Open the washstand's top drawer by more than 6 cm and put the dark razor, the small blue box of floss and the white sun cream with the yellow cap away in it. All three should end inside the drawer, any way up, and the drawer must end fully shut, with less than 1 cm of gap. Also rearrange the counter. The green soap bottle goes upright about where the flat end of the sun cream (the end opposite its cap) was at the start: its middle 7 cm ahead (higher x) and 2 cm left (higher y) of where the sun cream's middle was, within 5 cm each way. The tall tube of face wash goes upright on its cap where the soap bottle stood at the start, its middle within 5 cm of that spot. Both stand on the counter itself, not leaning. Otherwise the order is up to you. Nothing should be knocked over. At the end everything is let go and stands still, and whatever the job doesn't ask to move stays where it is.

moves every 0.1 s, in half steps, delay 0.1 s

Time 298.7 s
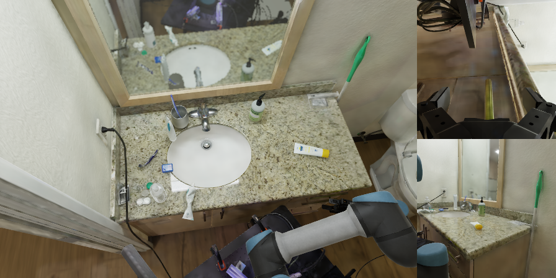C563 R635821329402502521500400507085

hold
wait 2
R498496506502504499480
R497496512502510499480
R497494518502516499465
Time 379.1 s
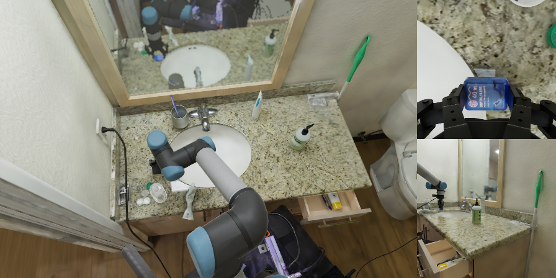C563 R446795366500600499401500485047

R496460507
R496472507
R496484507
R496492507
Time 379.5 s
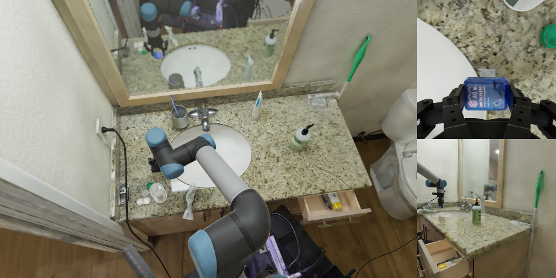C563 R446790366500600499401500485047

R496492507
R499494504
R499496502
hold
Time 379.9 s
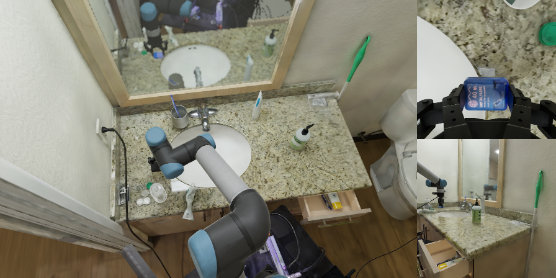C563 R446789366500600499401500485047

hold
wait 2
R509500505
R536500519
R576498539
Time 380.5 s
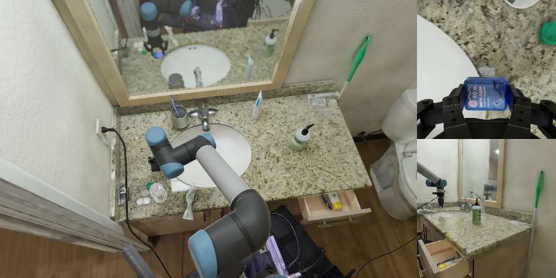C563 R447789367500600500401500485047

R623498555
R664498565
R701498567
R733498560
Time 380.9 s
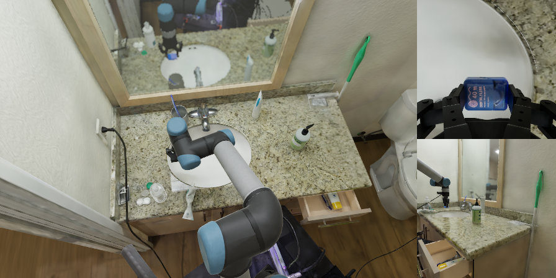C563 R469787378499600500401500485047

R759500547
R778500526499502502490
R791502502
R795504474
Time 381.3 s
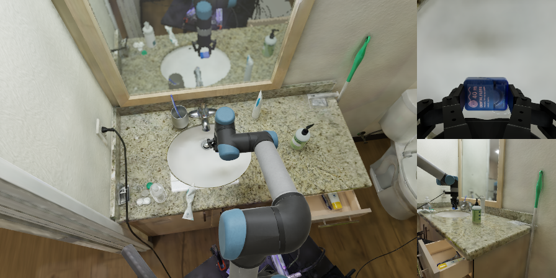C563 R517786387499600501401499486047

R793506446
R783506418502500501490
R766508395
R744510374
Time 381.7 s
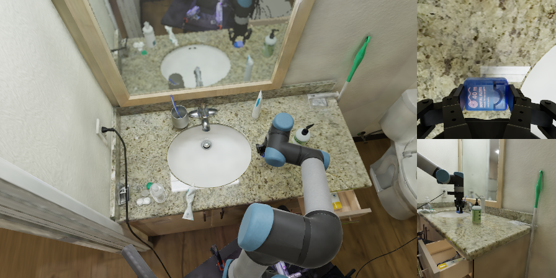C563 R570786378499600502401499486047

R716512359
R688514351
R659516349500500500490
R629516352
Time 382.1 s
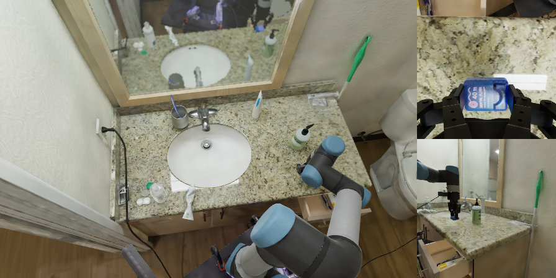C563 R610787354499600502401499486047

R601516363502502501490
R577514381
R557514400
R535512425
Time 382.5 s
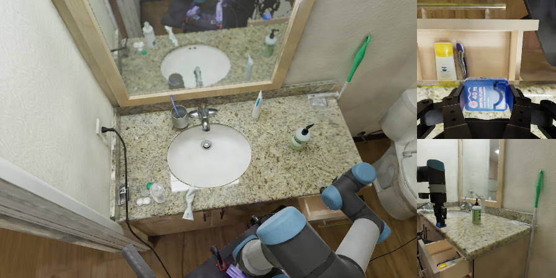C563 R629788331499600504401500487047

R517512451
R502510478
R497508491
R493506496
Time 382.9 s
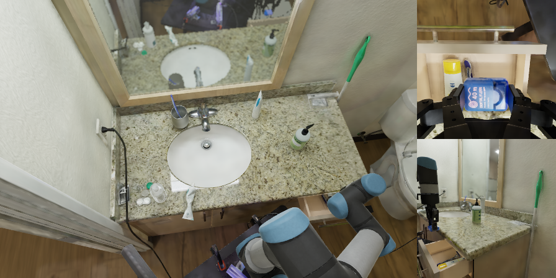C563 R634789323500600504401500487047

R493508496
R493508496
R493508496
R494504498
R496504499
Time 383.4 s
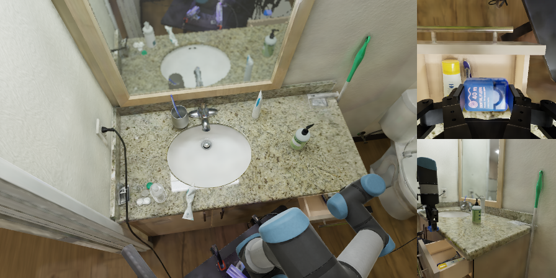C563 R633789323499600503401500487047

R496502499
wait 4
R499512502
R499522502
R499532502
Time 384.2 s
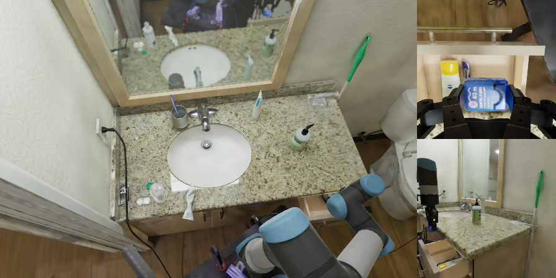C563 R633791323499600503401499487047

R499532502
R499532504
R499532504
R499532504
